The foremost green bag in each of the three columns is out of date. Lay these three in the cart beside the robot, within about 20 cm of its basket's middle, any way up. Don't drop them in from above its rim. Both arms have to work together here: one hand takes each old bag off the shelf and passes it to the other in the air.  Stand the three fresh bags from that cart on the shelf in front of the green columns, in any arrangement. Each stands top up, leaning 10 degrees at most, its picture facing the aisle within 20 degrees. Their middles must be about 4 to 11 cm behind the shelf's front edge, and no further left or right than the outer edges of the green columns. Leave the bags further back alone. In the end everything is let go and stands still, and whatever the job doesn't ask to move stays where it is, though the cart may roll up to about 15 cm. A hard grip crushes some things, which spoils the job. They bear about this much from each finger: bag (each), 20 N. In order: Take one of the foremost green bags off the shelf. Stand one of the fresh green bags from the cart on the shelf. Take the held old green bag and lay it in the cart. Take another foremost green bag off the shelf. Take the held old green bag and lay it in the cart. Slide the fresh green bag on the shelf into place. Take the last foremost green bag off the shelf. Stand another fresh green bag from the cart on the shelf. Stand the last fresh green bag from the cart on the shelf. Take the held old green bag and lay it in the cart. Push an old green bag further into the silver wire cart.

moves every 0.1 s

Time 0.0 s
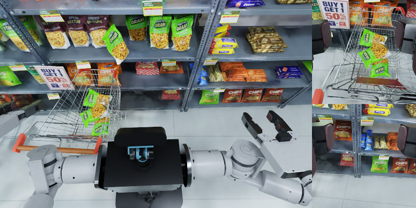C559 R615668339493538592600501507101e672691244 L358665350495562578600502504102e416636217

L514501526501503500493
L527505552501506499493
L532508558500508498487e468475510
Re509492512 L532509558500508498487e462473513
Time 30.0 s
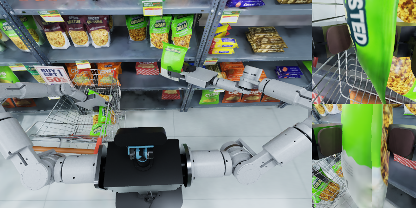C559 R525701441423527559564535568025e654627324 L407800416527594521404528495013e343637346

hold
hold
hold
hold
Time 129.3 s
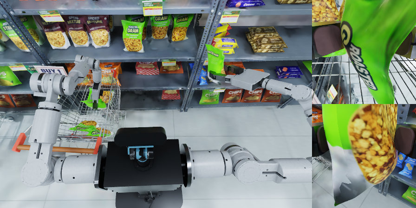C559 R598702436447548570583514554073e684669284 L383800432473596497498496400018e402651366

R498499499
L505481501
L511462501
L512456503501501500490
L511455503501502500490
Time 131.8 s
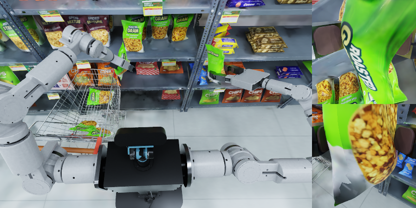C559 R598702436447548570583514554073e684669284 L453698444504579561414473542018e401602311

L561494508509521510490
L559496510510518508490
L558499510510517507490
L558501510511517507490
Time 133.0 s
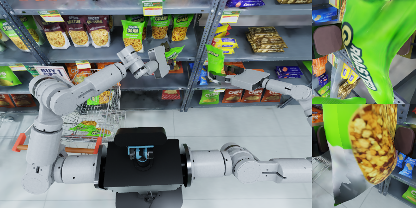C559 R598702436447548570583514554073e684669284 L529697463537550578477423560018e428617326

L558505511511516506490
L558505511510516507490e511530534
L532505506505508503490
L508504500
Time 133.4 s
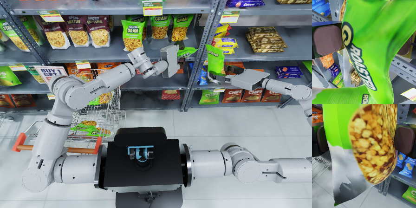C559 R598702436447548570583514554073e684669284 L547698467547544576492416554018e432625336

hold
hold
hold
hold
L495504512500500503490
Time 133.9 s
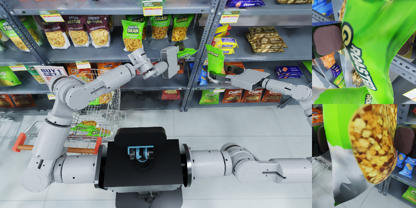C559 R598702436447548570583514554073e684669284 L547699468547545576493416553018e432626337

L490508524500499505490
L491509527500498505490
L491510527500498506490
L493510524500499504490
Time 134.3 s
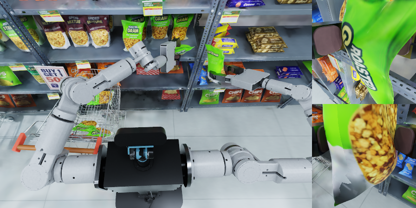C559 R598702436447548570583514554072e684669284 L540702480540548578500415553018e431634346

L494511522500499503490
L496512515
L500513507
L500506501500500500540
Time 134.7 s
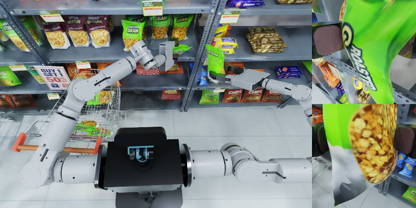C559 R598702436447548570583514554072e684669284 L539707486539549578501415553020e430640352

L499501497500500500540
L498498496500500500531
L498498496
L498499498500500500506
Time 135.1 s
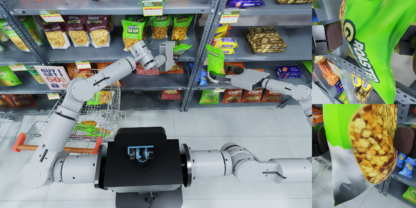C559 R598702436447548570583514554072e684669284 L539705484539549578501415553056e429639351

L499498498
L499494499500500500516
L499490499500500500516
L499488499500500500518
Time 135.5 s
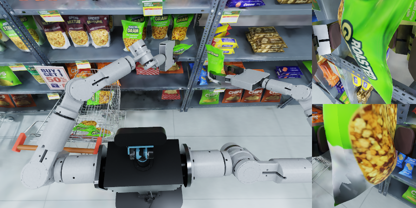C559 R598702436447548570583514554072e684669284 L539703483539549578502415552077e428638351

L500487500500500500516
L500488500500500500519
L499488499500500500514
L501486505501500500500e502497496
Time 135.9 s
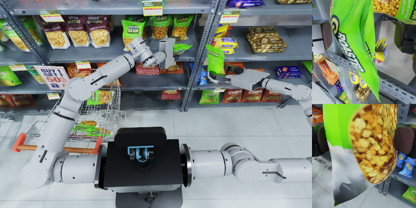C559 R598702436447548570583514554072e684669284 L538698483539549578502415552101e428636350

L502483511503501499500e502500498
L500482513504502500500
L501484512503502500500
L502484513503501499500
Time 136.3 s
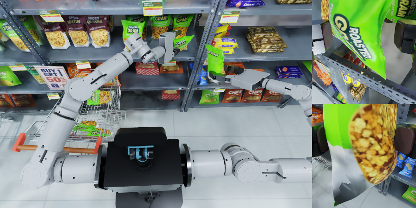C559 R598702436447548570583514554072e684669284 L538690489541545580504412547101e428637351

L502486513503501499500
L502488512503501499500
L501491511502501499500
L501492511502501499500
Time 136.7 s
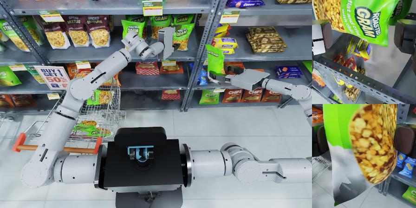C559 R598702436447548570583514554072e684669284 L538684494543541581503410543101e428640353

L502492511502501499500
L502493510502501500500
L501495509
L501496509501501499500
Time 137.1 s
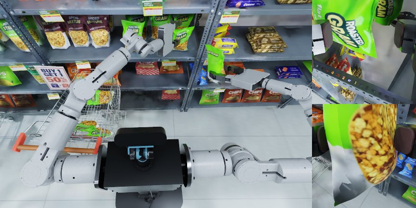C559 R598702436447548570583514554072e684669284 L539681499544538581504409541101e429643354

L502496508
L501497508501501500500e504504500
L501496509e504504499
L500498505
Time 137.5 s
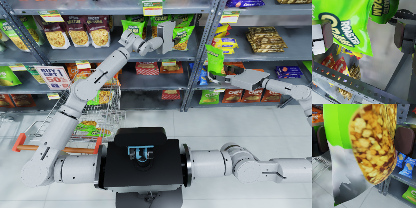C559 R598702436447548570583514554072e684669284 L540679502546536581503408539101e429645355

L499501502
hold
hold
hold
L499500494
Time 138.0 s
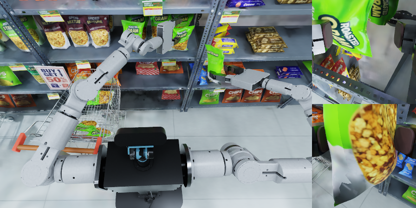C559 R598702436447548570583514554072e684669284 L539679502546536581503408540101e429644355

L498500489
L498499487
L498499487
L497498487
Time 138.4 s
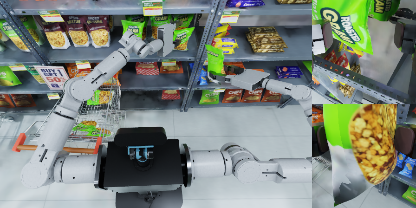C559 R598702436447548570583514554072e684669284 L540679496546537581503408540101e428637351

L497499487
L495497470
L493495453
L488492449
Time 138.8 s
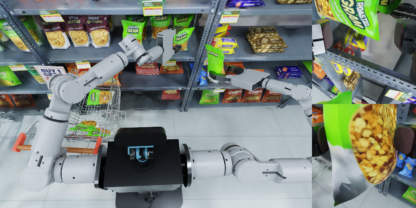C559 R598702436447548570583514554072e684669284 L539679480546537581502409541101e425625339

L486492450500499500500
L473495454496493498493
L461497459492488497493
L451499469488484496487
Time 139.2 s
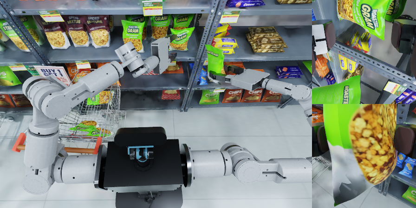C559 R598702436447548570583514554072e684669284 L526678461537543583493413549087e424611319

L444502477486481494493
L443503481486481493487
L443504481485481494487
L443504480484480494487
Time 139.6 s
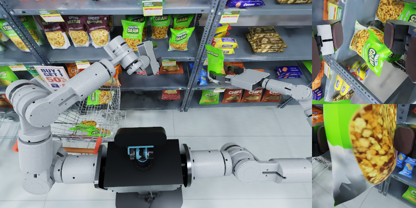C559 R598702436447548570583514554072e684669284 L500683451517560578468428562061e419606311

L444505481484480493487
L444504482485480493487
L443505482485480494487
L444506483485480493487
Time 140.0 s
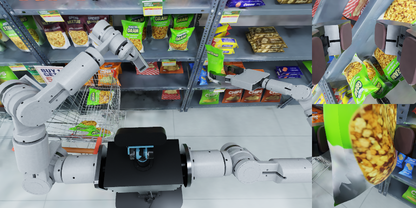C559 R598702436447548570583514554072e684669284 L477684440502576565441449562036e414605312

L443506484486479492487
L442511487487477491487
L442515490488476489488
L443520495491474488500
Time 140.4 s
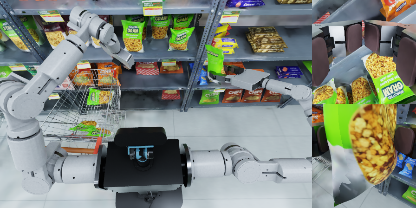C559 R598702436447548570583514554072e684669284 L452689434495587550414471543015e406604316

L444524499493472487500
L447528502495472486500
L449529505497472486500
L449530505497471486500
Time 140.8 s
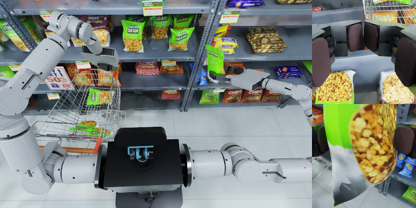C559 R598702436447548570583514554072e684669284 L429702435495591541400494502016e394603318

L449531505497471486500
L449531505497472486500
L450530505497471486500
L450531506498471486500e476503503
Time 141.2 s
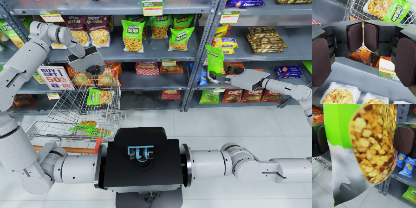C559 R598702436447548570583514554072e684669284 L407715437498593537410515458016e382604319

L450531506498471486500
L450533505497471486500
L452535507497471486500
L463544510498476488500
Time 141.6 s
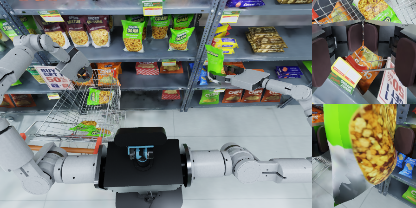C559 R598702436447548570583514554072e684669284 L387729440503593536441530425016e371608323

L475552514498480490500
L487556515498485493500
L495557517499490496500
L501557516499492496500
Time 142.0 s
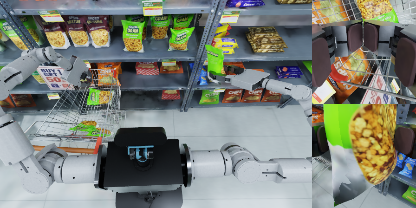C559 R598702436447548570583514554072e684669284 L382752448505593536462535414016e366616335

L503557516499493497500
L504557517499494497500e507527535
L505557517499494497500
L503557516498493498500
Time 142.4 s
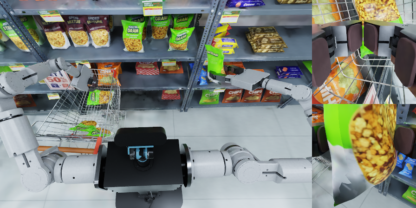C559 R598702436447548570583514554072e684669284 L383777455506594535473535410016e367628349

L504557516498493497500
L504557517499494497500
L505557516499494497500
L503534508499496499500
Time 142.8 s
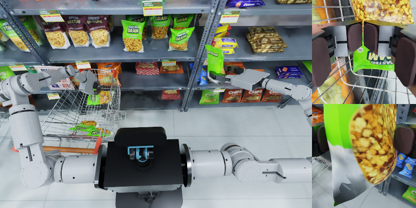C559 R598702436447548570583514554071e684669284 L383800462506594534483535408016e368643361

L501510500
hold
hold
hold
L501510504
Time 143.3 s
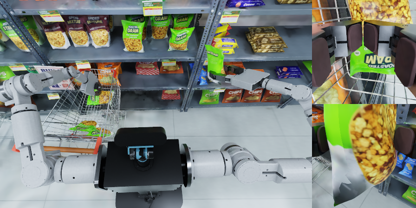C559 R598702436447548570583514554071e684669284 L384801463505594534483535408016e370646363

L502519508
L502522508
L503522507
L502518505
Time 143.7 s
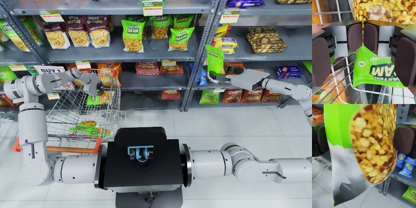C559 R598702436447548570583514554071e684669284 L386809468507593535483536408016e376651367

L497514504
L497508491
L497505479
L499502477
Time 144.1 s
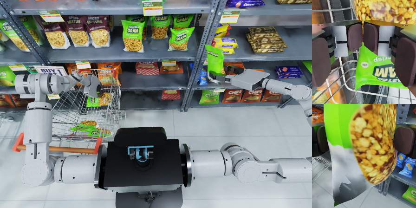C559 R598702436447548570583514554071e684669284 L385812464505593535483536408016e386651367

L499502475
L500502475
L499501476
L499501476
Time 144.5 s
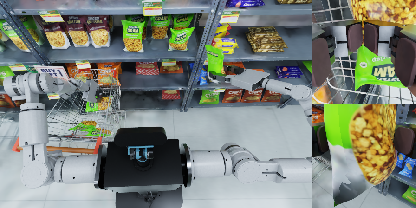C559 R598702436447548570583514554071e684669284 L384813453505594535483535408016e380645364

L500502475
L500502475
L499502475
L497486486
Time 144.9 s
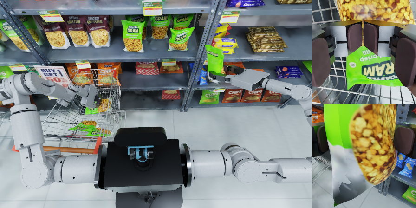C559 R598702436447548570583514554071e684669284 L384814442505594534483534408016e372641360

L496470496
L479477498499498501500
L464491494497497502500
L460497493497497502500
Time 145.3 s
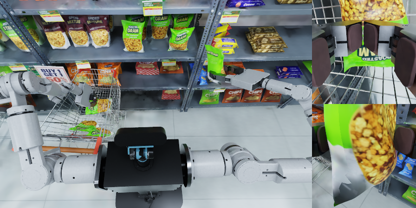C559 R598702436447548570583514554071e684669284 L375807439504595531486532406016e375635356

L460499492497497502500
L461499493497496502500e504502501
L460499493496496502500e504503502
L477499496498498501500
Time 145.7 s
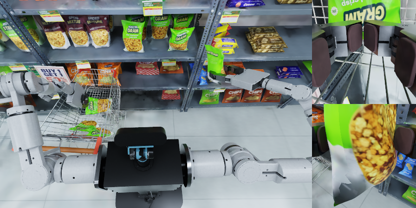C559 R598702436447548570583514554071e684669284 L359806436500596527490527404016e375635357

L493500500
hold
hold
hold
L498513499499492498500
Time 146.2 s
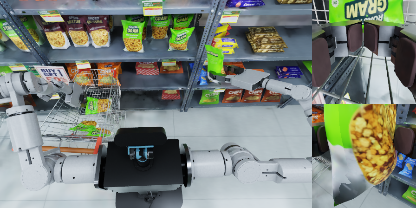C559 R598702436447548570583514554071e684669284 L357806436499596527493527404016e373636357

L496525498498484495500
L497528499499491497500
L499528501
L509519503
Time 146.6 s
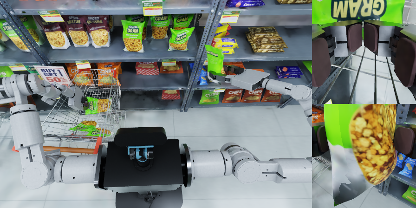C559 R598702436447548570583514554071e684669284 L358818435500597526504525403016e372643361

L516511503
L520505503
L521502502
L522501501
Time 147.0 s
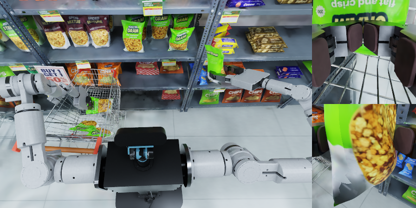C559 R598702436447548570583514554071e684669284 L365819438500596526504526404016e377645363

L522500502
L521500503
L521500502
L512490500
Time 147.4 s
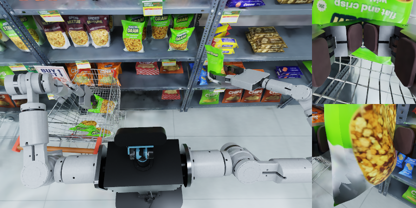C559 R598702436447548570583514554071e684669284 L374819439500596526504526404016e383644364

L504479500
L501475502
L499475502
L481488500
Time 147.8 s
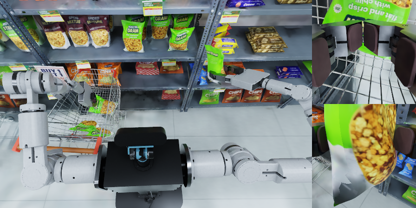C559 R598702436447548570583514554071e684669284 L375809440501596527504527404016e386639361

L463501498500502501500
L458506496500503501500
L458506496500503501500e459504498
L476503497e474502498
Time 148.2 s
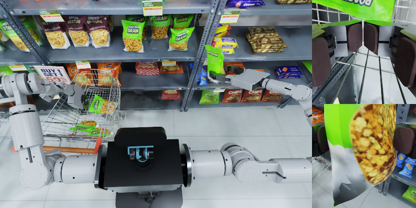C559 R598702436447548570583514554071e684669284 L357812436500597526499526403016e373640360

L494500499
hold
hold
hold
L500511504505501496500
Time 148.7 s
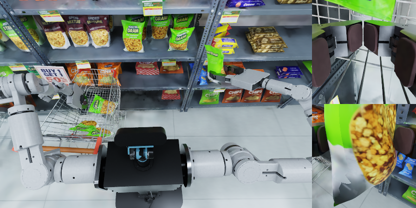C559 R598702436447548570583514554071e684669284 L357812438501596528498528404016e369641359

L500522508510502492500
L501525506506500494500
L500526505501498497500
L504525507
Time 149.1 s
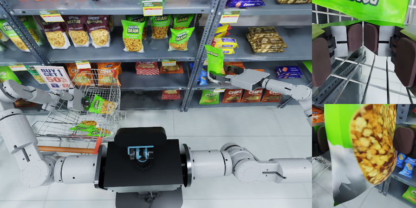C559 R598702436447548570583514554071e684669284 L358822440508594534499535406016e350650357

L501523508
L501515503
L505506504e551502517
L509501502e525500507
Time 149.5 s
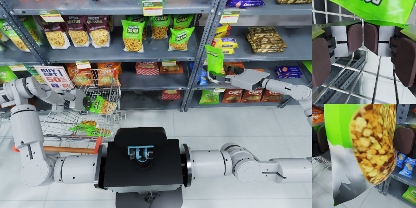C559 R598702436447548570583514554071e684669284 L359827443507593535500535406016e363653364

L510501499
L511500499
L509497499
L507495499
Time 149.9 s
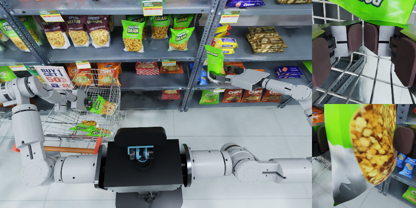C559 R598702436447548570583514554071e684669284 L361826442506593535500535406016e366652365

L506493500
L505492500
L503492500
L502492500
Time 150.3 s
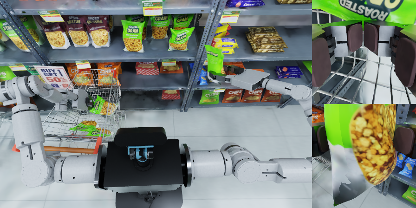C559 R598702436447548570583514554071e684669284 L364823442507593535500535406016e368649364

L502491500
L502491500
L501489500
L501486500
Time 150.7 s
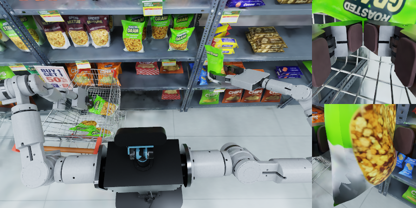C559 R598702436447548570583514554071e684669284 L365819442507593535500535406016e370646363

L501484501
L501484501
L501491501
L500497500
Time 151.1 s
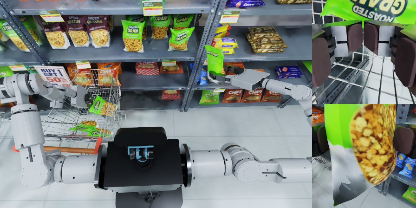C559 R598702436447548570583514554071e684669284 L366814443507593535500535406016e373642361

hold
hold
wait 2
L487504503501500501500
L474509504
